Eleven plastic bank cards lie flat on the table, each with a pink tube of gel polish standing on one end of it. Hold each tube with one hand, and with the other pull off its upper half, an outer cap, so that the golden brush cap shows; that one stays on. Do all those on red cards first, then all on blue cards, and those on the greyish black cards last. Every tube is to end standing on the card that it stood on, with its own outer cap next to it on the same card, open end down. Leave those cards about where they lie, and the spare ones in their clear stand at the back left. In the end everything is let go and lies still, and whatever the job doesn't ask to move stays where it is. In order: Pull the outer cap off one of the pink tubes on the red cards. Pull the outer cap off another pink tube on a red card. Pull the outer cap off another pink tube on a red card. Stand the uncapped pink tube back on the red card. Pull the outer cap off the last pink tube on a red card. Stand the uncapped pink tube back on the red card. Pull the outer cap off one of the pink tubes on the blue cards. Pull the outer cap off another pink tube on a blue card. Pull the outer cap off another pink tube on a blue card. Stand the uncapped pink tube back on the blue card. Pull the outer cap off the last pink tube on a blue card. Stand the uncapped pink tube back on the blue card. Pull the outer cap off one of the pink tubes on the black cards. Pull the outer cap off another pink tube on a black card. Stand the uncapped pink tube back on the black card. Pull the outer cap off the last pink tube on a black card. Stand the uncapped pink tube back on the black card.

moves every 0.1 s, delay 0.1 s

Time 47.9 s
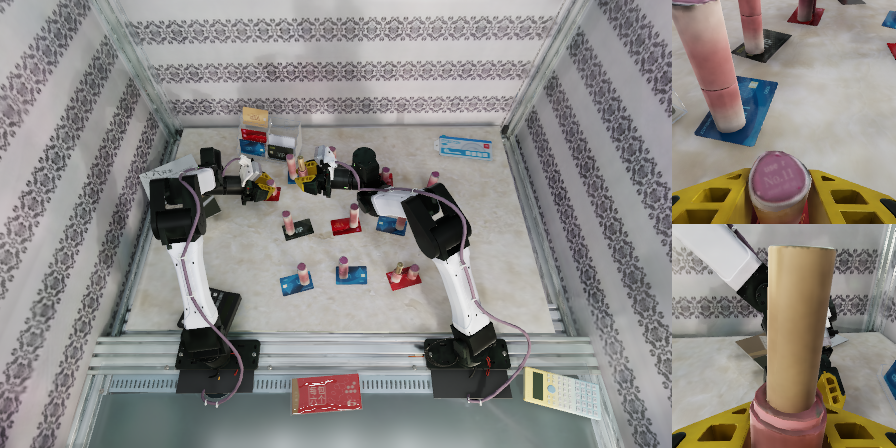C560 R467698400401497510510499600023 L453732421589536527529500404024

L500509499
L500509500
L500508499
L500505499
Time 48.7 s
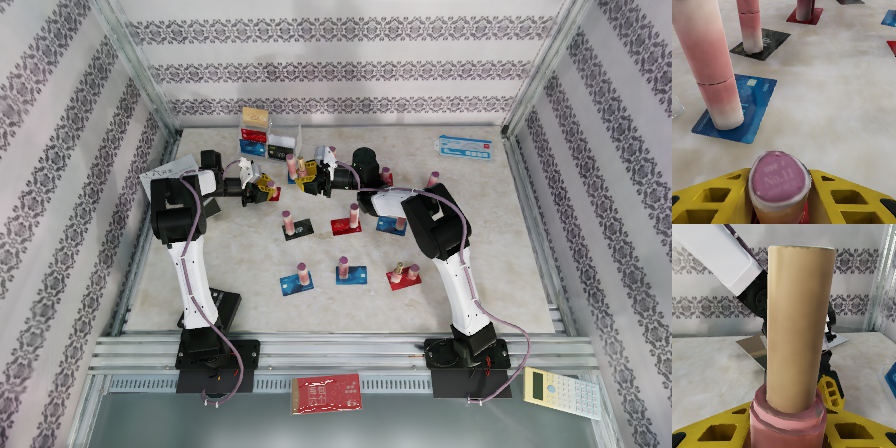C560 R467698399400497509509499600023 L453733421590535527528501404024

L500503499
L500503499
L500503499
L500503499
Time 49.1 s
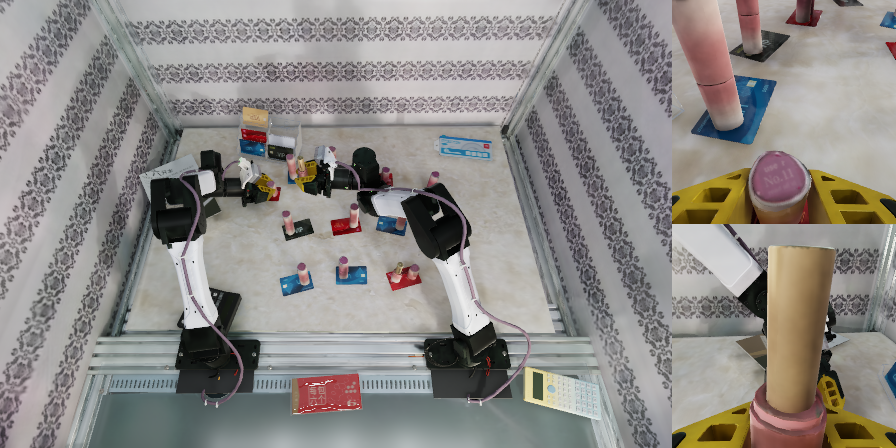C560 R467698399400497509509499600023 L453733421590534527528501404024

L501503499
L501503499
L500503499498500501534
L500503499498500501535
L498488499499500501528
L496469500
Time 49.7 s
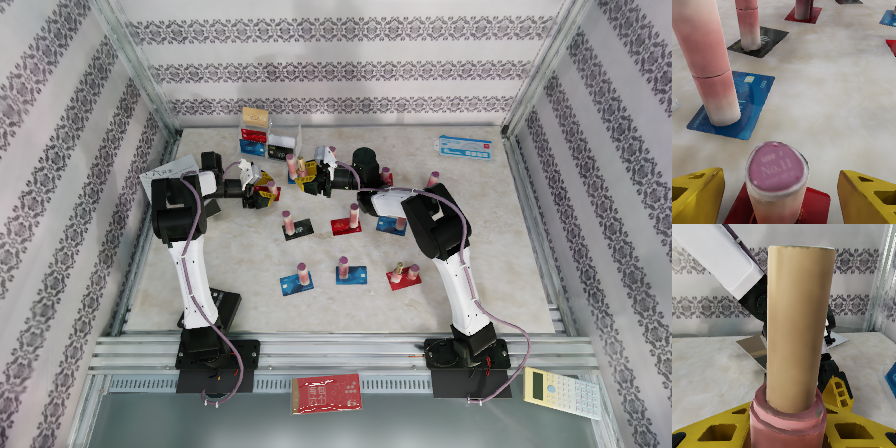C560 R467698399400497509509499600023 L453735420590534526528500404056

L494448498501500500500
L491428497502500499500
L498407487501500499500
L508392477501501499500
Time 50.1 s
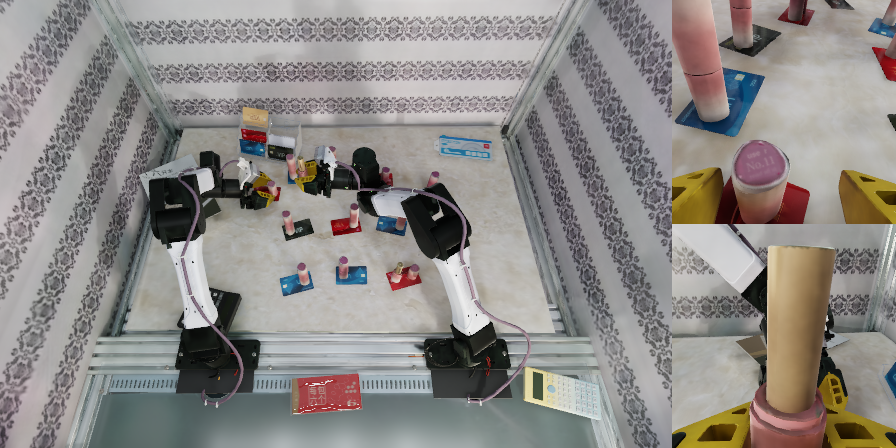C560 R467698399400497509509499600023 L452731418591535524528492404057

L518381470503501499495
L521380468504501500495
L525389466504501501494
L526398466503501501500
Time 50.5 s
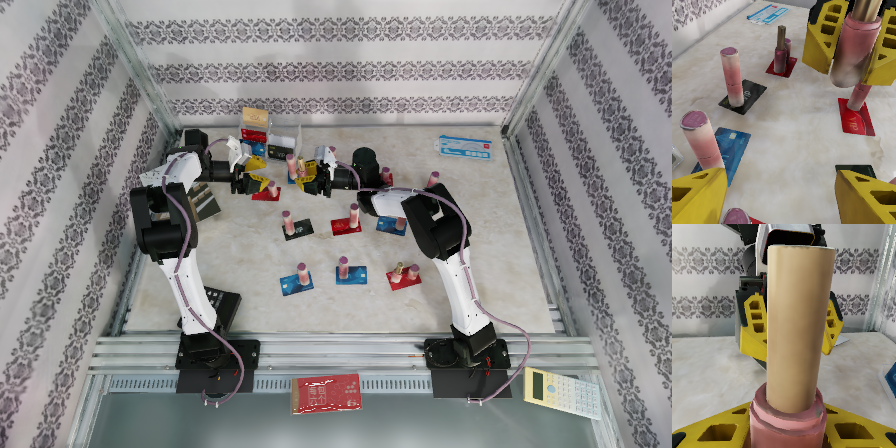C560 R467698399400497509509499600023 L455701412590535524528495404052

L525417472503500502500
L525430479504500503500
L529462493504499502500
L532487504505498502500
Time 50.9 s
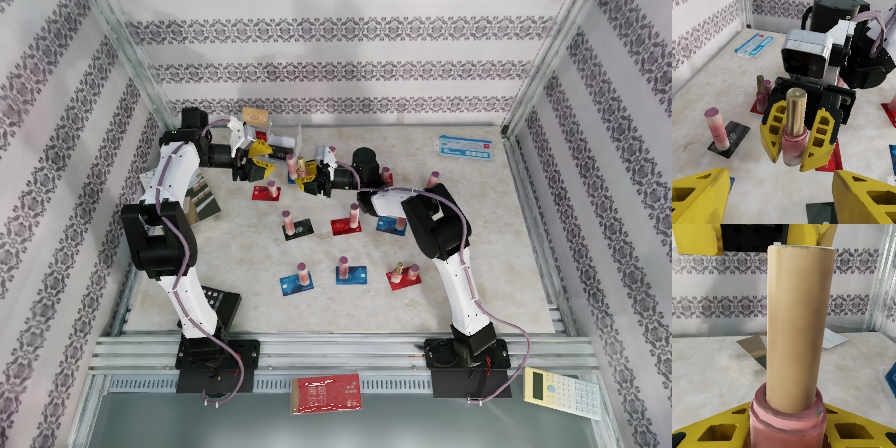C560 R467698399400497509509499600023 L463681405591534522525497403050

L525496503504498501500
L515495501505498501500
L504483502507497501500
L501478501508497501500
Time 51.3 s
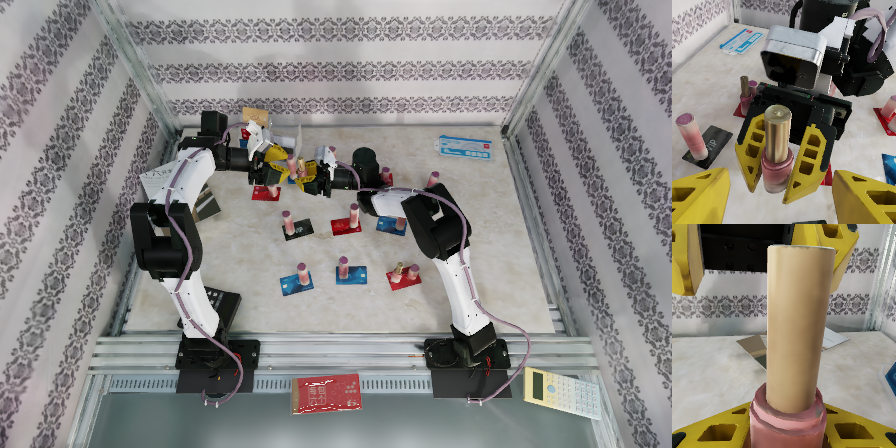C560 R467698399400497509509499600023 L472686404592535519523493403050

L499477500508498501500
L499477499508498501500
L499477499508498501500
L499477499508498501500
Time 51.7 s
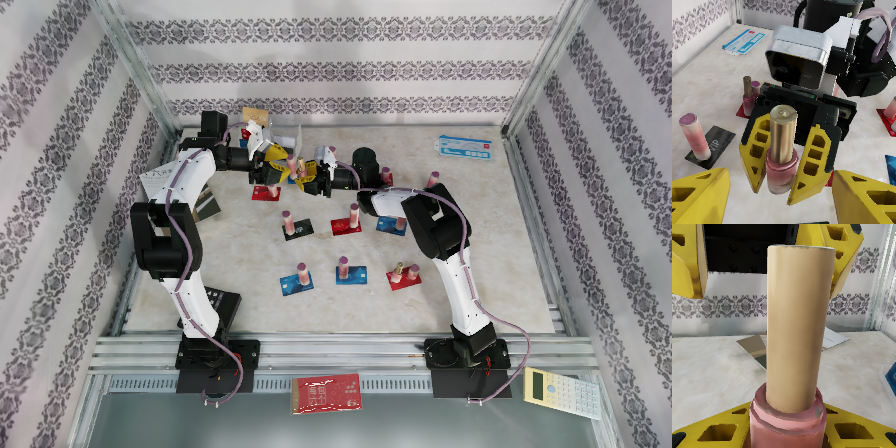C560 R467698399400497509509499600023 L472686405591535520524493403050

L499479498507498501500
L500482498506499501500
L500490499503499501500
hold
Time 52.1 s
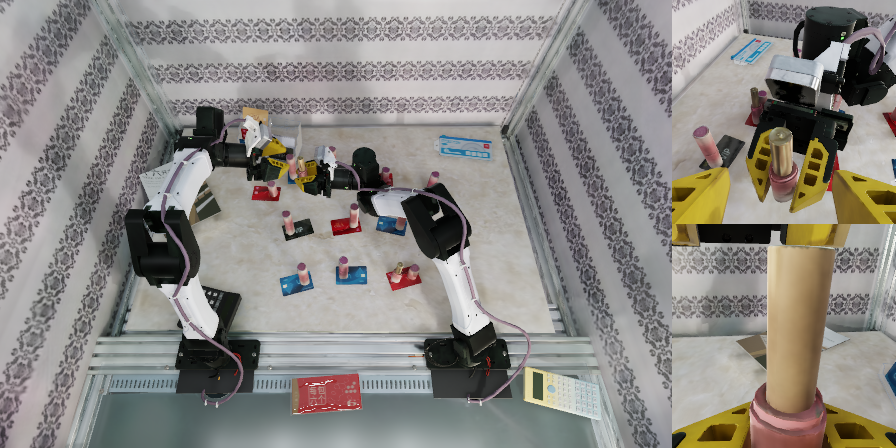C560 R467698399400497509509499600023 L471680405591534524525501403050

L500503501
L501503501
L501502500
L501502500
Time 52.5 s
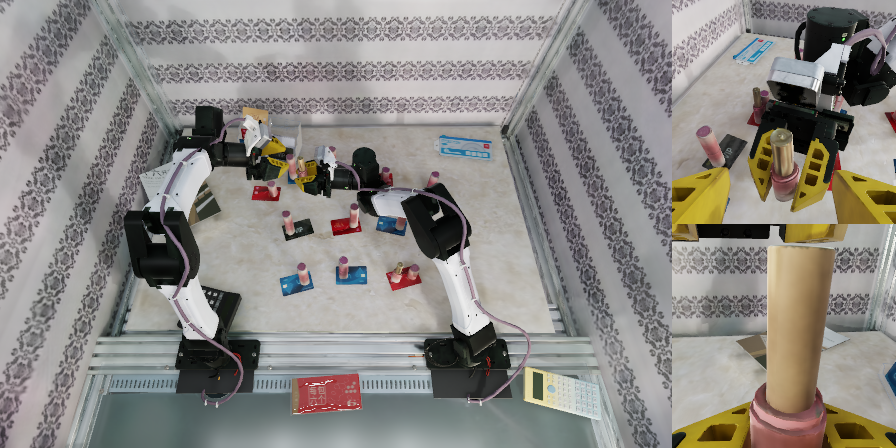C560 R467698399400497509509499600023 L471680405590535524526500403050

L501502500
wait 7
L506506506500499500500
L513511511501498500500
L523518513
L530523515
L524519511500499499500
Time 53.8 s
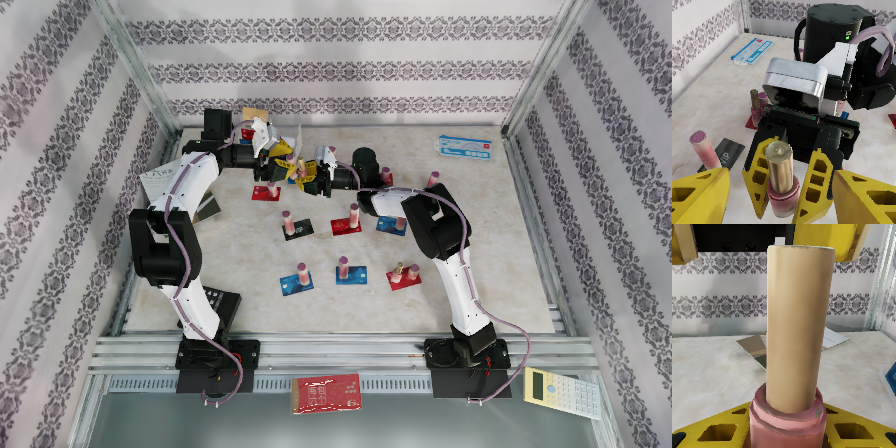C560 R467698399400497509509499600023 L477683406591535524525501403050

L516515507499500499500
L505511506
L500509506
L499509505
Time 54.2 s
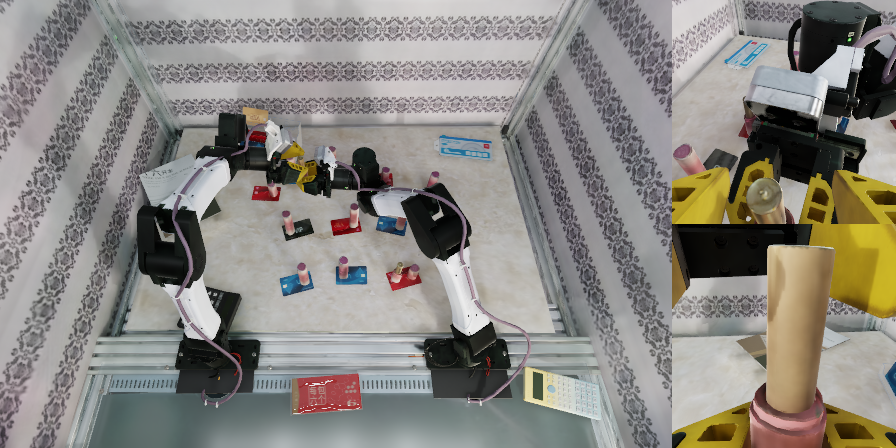C560 R467698399400497509509499600023 L482685406591534523524501403050

L499510505
L499510505
L499510504
L499509504499499501460
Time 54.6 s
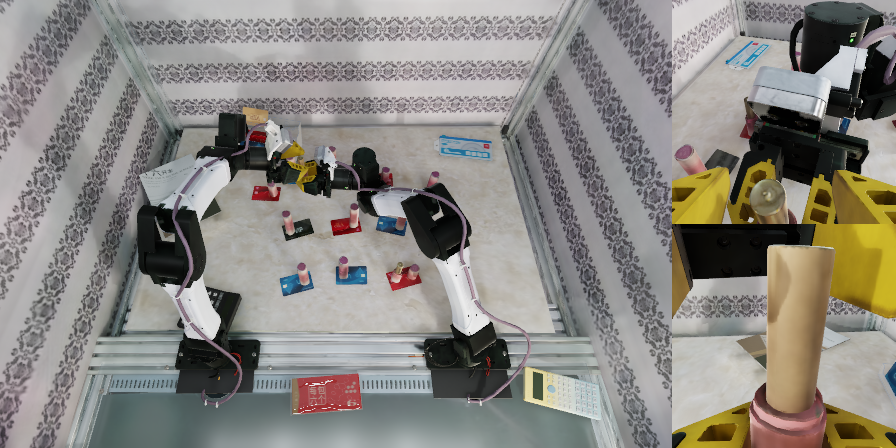C560 R467698399400497509509499600023 L482685407591534523524501403050

L499507503499499501460
L500503502500499501469
L500501501500500500486
L500501501500500500487
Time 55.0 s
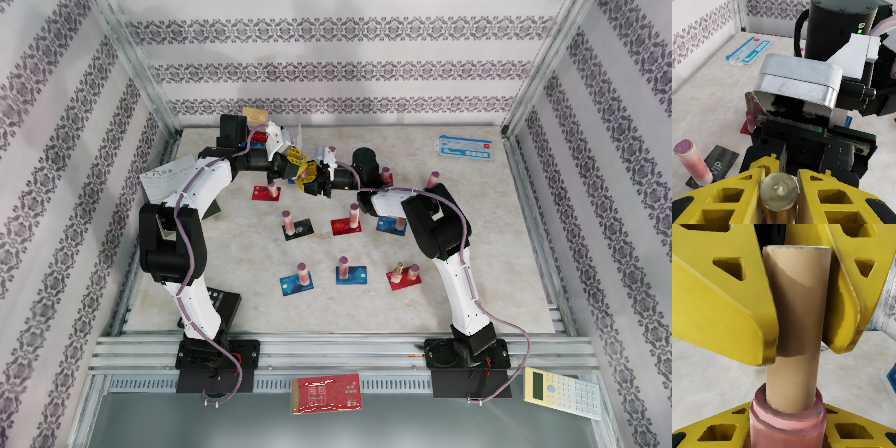C560 R467698399400498509509499600023 L482687407591534523525500403014

L500501501500500500487
hold
R500499501501501500536
R500499500501501500536
R510493498502499501528 L491496493501502499490
R520487496504497501500 L483488485501504498490
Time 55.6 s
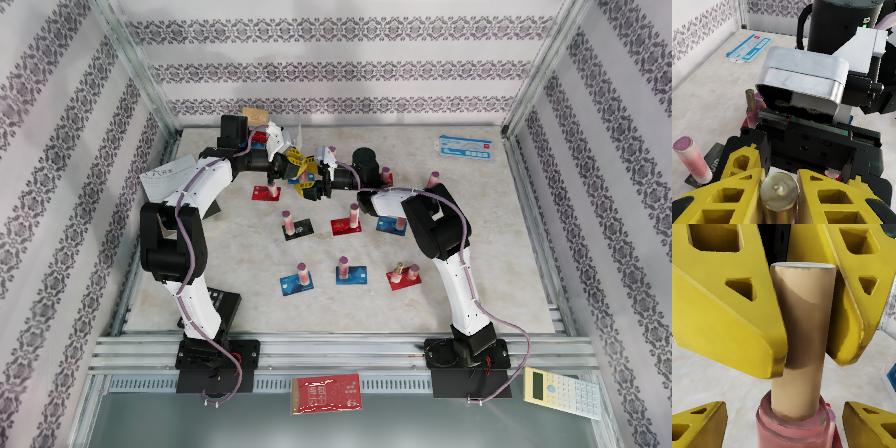C560 R467698399400498509509500600057 L482688408591535524525499403014

R538494492502497497500 L467491486502504497490
R554496490502497494500 L455492489502505496490
R565504482500497484500 L442499501503504496490
R568514474497497475500 L437507511503504496490
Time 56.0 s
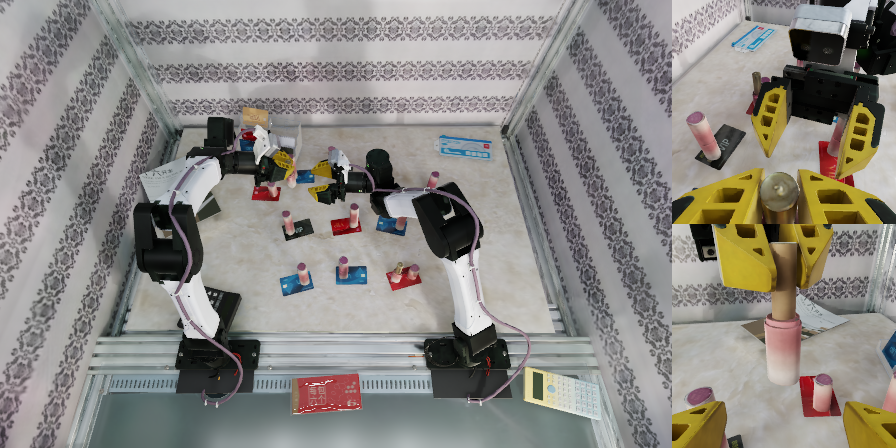C560 R479701398401504510510502600057 L471690408590536525527500404014

R566514471497499469500 L436519519502503495490
R564513471497500466500 L437526519501502495490
R567519466495499462500 L451529516502502494490
R571523463493498458500 L463528514504502494490
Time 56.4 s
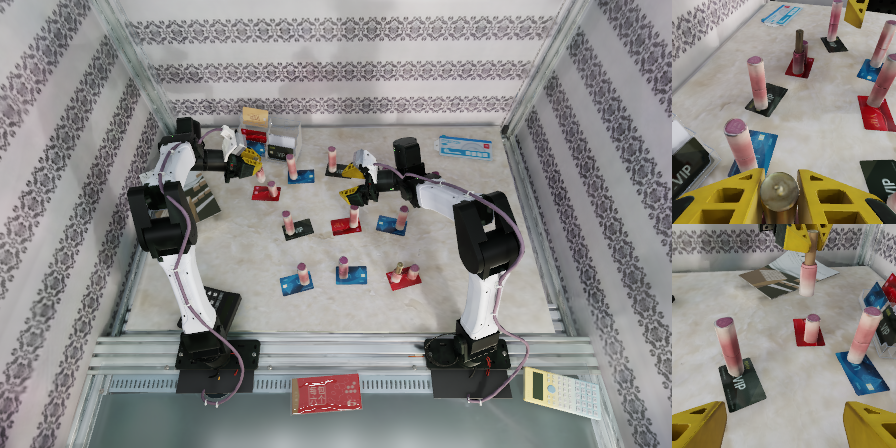C560 R499701393405530513513498599057 L447702420588537529530503405014

R570519465494497458500 L483529506504502494490
R567514465494496459500 L495531503504502494490
R549514474495495466500 L504520498502502493490
R533516482495495472500 L505512495500501493490
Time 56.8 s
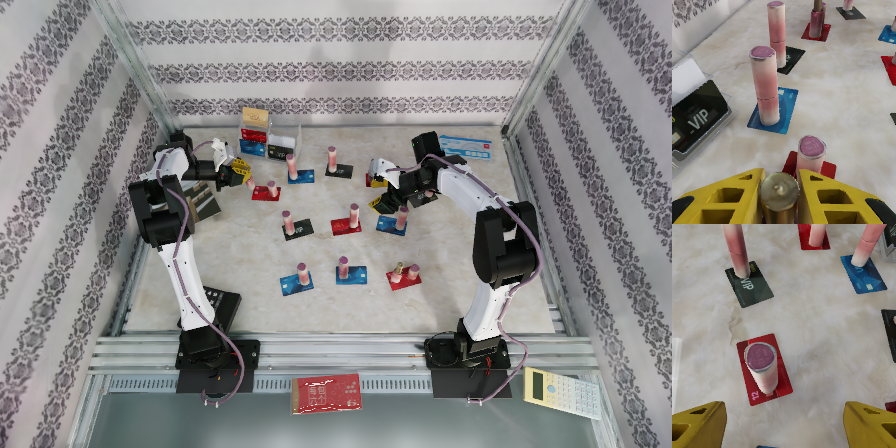C560 R519707387424563512513497599057 L438717423588538529530504405014

R504521491496497483500 L508504495499502494490
R480527498497499492500 L512498495498502496490
R474524497496498497500 L511494496498502496490
R475521495495498500500 L510494496498502496490
